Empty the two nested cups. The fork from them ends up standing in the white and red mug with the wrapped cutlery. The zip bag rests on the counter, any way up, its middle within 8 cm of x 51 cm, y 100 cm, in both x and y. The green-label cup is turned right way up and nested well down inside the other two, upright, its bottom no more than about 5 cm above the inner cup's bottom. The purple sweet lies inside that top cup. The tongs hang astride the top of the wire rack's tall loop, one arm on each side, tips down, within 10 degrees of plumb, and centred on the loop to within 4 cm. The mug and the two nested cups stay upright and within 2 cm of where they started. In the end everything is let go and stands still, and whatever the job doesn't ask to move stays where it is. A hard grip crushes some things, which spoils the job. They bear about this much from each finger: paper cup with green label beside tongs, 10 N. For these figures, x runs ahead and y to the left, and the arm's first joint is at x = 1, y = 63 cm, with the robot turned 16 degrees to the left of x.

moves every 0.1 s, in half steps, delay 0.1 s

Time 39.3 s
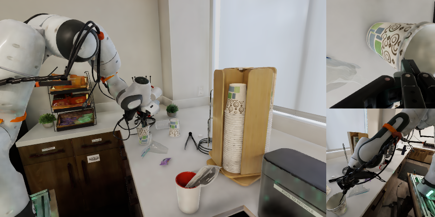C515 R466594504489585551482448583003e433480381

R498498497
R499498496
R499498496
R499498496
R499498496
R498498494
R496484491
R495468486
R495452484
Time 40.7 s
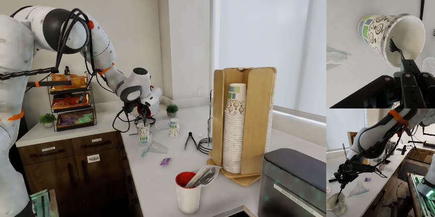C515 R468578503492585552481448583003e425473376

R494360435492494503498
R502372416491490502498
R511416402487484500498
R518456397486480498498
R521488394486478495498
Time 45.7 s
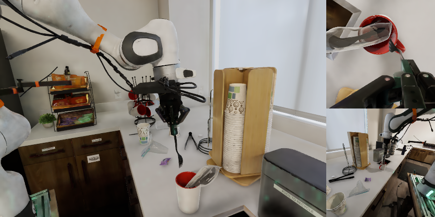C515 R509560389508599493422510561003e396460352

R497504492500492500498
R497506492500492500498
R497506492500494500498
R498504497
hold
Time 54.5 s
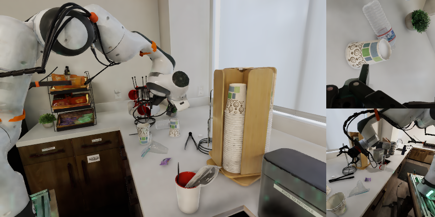C515 R511563503492547588547424545089e438481376

R533568628526562588500e555600577
R528576614522558586500e545600574
R521584602518554584500e535598571
R516588588514550579500e527594567
R509588576511546574500e521588562
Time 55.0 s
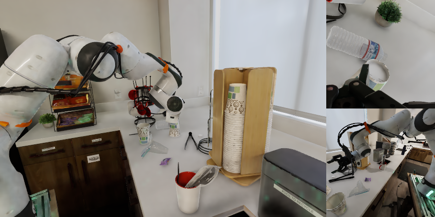C515 R514575523503530595590458510089e446496387

R503586565509540568500e513580555
R501578554507534560500e509572548
R498570544504530552500e504560542
R497558532501524542500e501548534
R495544524499516528500e498534527
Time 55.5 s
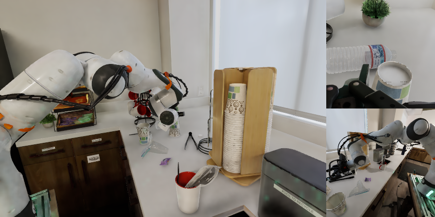C515 R514587531513525596599492489089e449507393

R496528515496510518500e494522519
R496520511496506511500
R496514508493504508500
R493514508492504506500
R490516507492502506500
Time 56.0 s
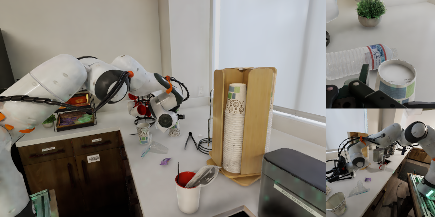C515 R515588532515524596599498485089e450510395

R488518507494502505500
R488516507495500504500
R492512503
R500508500
R505502496
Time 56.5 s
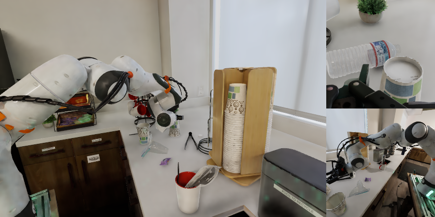C515 R513591534515527595599500485089e449511396

R505500496
R503500498
hold
hold
hold
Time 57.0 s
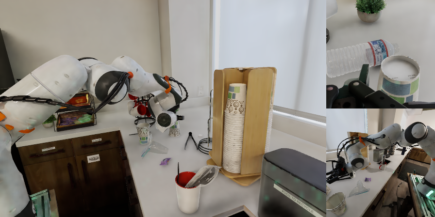C515 R514591533515527595599500484089e449511396

hold
R499508518
R502518536
R506536558
R511552572
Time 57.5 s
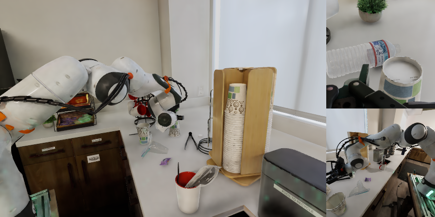C515 R513592536514527595599499486089e448514399

R514550562
R517560550
R521568534
R523576520
R521584512
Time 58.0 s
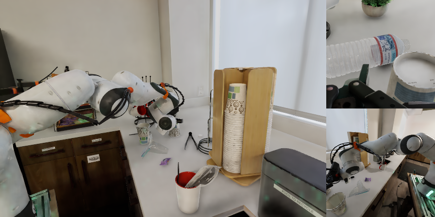C515 R513603545513528595599500487089e446528406

R519578506
R516570505
R514542505
R512520506
R512502506
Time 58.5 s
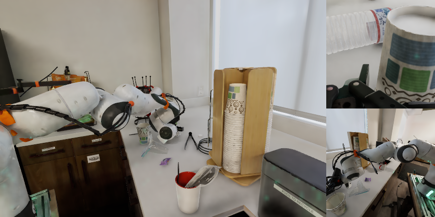C515 R514615545514529595599500485089e445538408

R511494504
R510494503502500499483
R506498501502500499483
R504502499500500500486
hold
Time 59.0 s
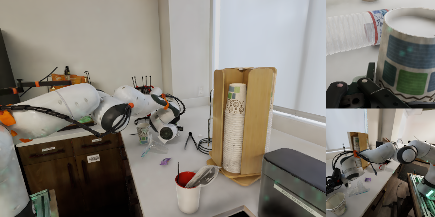C515 R515614546515528595599499485072e445540408

R500504500
R500504500
R499504498
R499504498
R499504498
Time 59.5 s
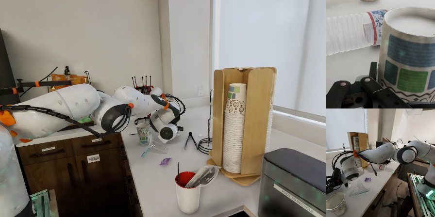C515 R516614546515528595599499485072e445538408

R499504498
R499504498
R498484494
R497464490
R496426481
R495390474
R492362466
R485350459
R478370457
R473394458
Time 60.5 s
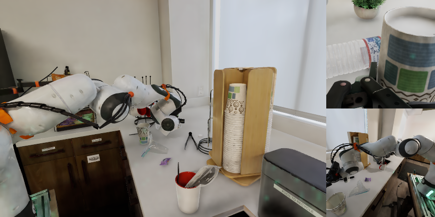C515 R518595544515526595599498485072e447527405

R470434463500508530500
R470464470505516556500
R472482476509526593500
R477486480514534619500
R481484484517540637500
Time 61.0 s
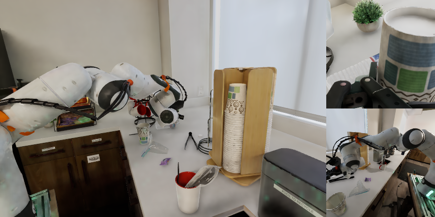C515 R516589541515527595590536476072e448518401

R483480488520542644500
R486480491520542647500
R486484491521542649500
R487486492520540640500
R488486494520538630500
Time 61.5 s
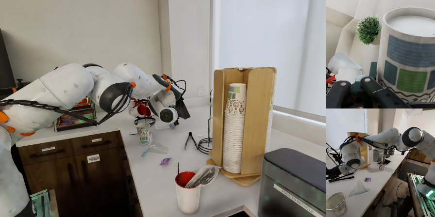C515 R516589540515528595519593470072e450518398

R478478491518526594500
R468470487515516561500
R450456480521512544500
R438444474525512541500
R427434469529510538500
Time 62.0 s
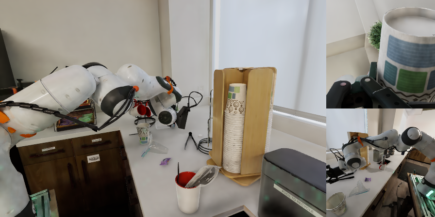C515 R513588539516523596467593483072e454518394

R420426463529508536500
R416420458530508533500
R412418456530508533500
R409422455528508531500
R408426454528508531500
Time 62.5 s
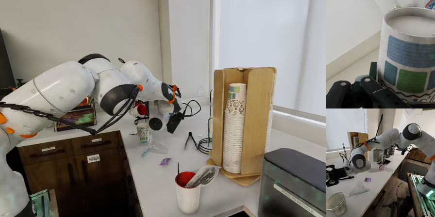C515 R503580536520507598441581506072e458513384

R410432453527510530500
R411436451527510530500
R411442451526512531500
R413446450526512531500
R414452452526512531500
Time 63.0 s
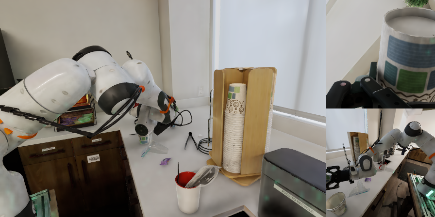C515 R491573531527494596424559525072e462510375

R414458452527512532500
R418466454528512534500
R419472455529514536500e531534444
R423478457527514537500e536554448
R430482460526514535500
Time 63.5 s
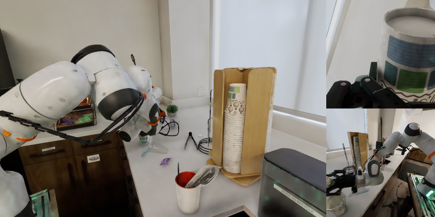C515 R477571525535484592414533539072e465513369

R449482465519514526500
R457482469516512521500
R462478473513510518500e523556463
R464474475511510514500e521556464
R468472477510508513500
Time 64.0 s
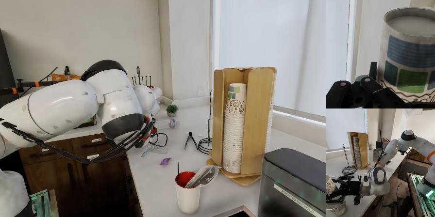C515 R470573521544480588412511546072e469524365

R472472479508508507500
R473470480505508504500
R472468483506506501500e511544472
R471466482506506501500e510544473
R477464482504506499500
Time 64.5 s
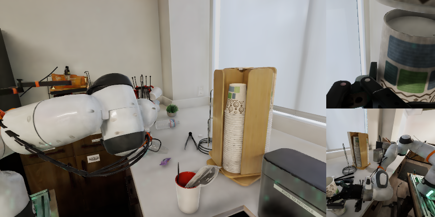C515 R467575520548480585413500549072e471533364

R482464483502506496500
R486460485501504492500
R488456487499502488500
R489454488498502487500
R489454488498502487500
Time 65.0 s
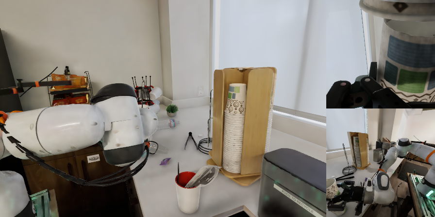C515 R466575519551480584414496551072e472538362

R490462490497500490500
R491478492497500492500
R496492495498500494500
hold
hold
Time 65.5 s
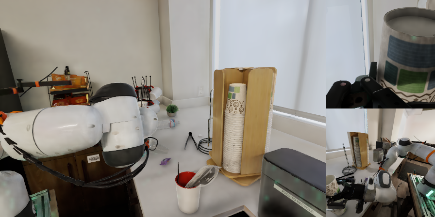C515 R464570517550478584414500551072e472537360

hold
hold
hold
hold
R497504502
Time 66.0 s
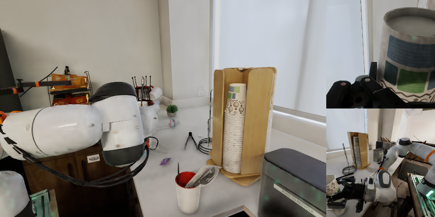C515 R465570517550478584414501551072e472537360

R497504502
R498504504
hold
hold
hold
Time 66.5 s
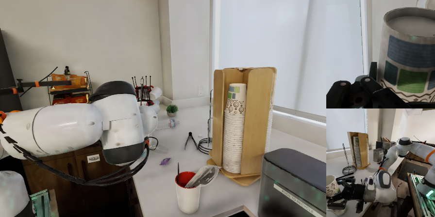C515 R464570518550478584414501551072e472536360

hold
hold
hold
hold
hold
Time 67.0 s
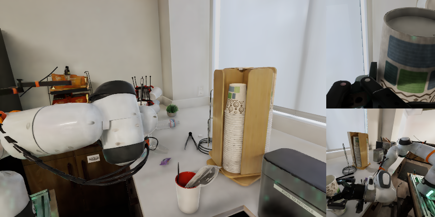C515 R464570518550477584414501551072e472536361

hold
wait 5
R498522501
R498544501
R500568503
R500582503
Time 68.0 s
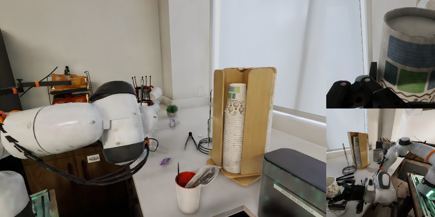C515 R465575518549479584414501551072e472537362

R500582503
R497580502e493538530
R495556504e495532524
R492532503
R491510504503502500517
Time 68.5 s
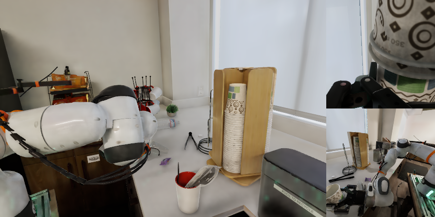C515 R465588518549479584414502551072e471540366

R494502502503502500517
R494504499503502500514
R494504499501500502505
R494504499
R494506499
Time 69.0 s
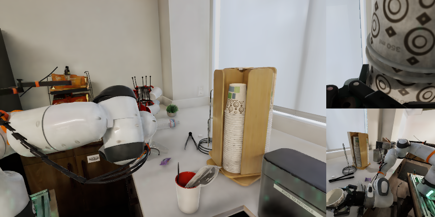C515 R465588518549478584414502551089e471540367

R497504500
hold
hold
R503496498
R503496498
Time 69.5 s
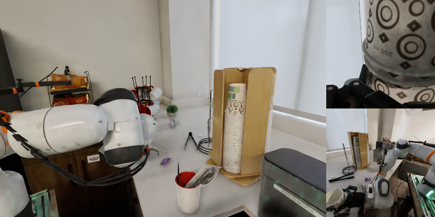C515 R464589518550478584414500551089e471542367

R490490480
R479488461
R461482437
R451480417498500497500
R459482428e509468458
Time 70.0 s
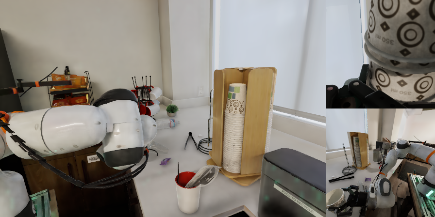C515 R461587513550478584414500551089e472541364

R467474440496496485500e505448464
R473466450492492473500
R481458462490486460500
R487454470489482451500
R490456477486480448500
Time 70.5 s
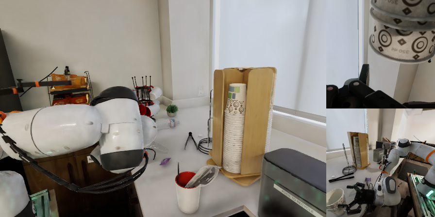C515 R458581506545472585414512550089e473537357

R490460483483478448500
R488462484482476446500
R485462484482476446500
R487466482479478446500
R488468484479478446500
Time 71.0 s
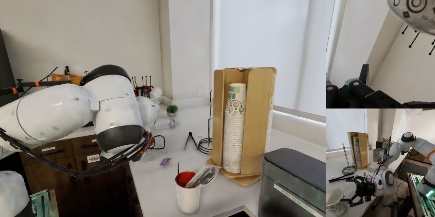C515 R459572505527465590417540540089e471522355

R486468485481478447500
R486468485481478447500
R488474487481482454500
R490478490483486463500
R490488493486490475500
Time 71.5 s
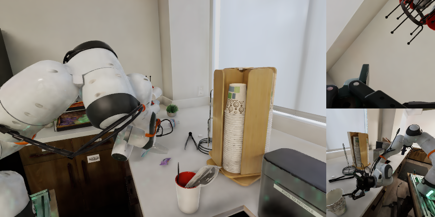C515 R458566503509466594429564530089e467509353

R488496494488492484500
R489504496488494491500
R489508496491496494500
R489508496490496497500
R489508496492496496500
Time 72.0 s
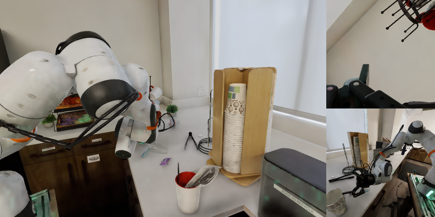C515 R458565503505467594432568527089e465504354

R491504494493496498500
R495502496494498499500
R498500497
hold
hold
